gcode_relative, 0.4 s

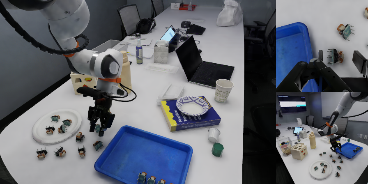R 440 -1 79, -61 2 -79, 26 95 -17, 56. Camera 20 -385 641, 76 34 -56, 38 -92 -4

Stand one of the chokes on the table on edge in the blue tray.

G91 G1 X0.5 Y0.4 Z-0.1 A0.1 B0.2 C0.0 S55.6
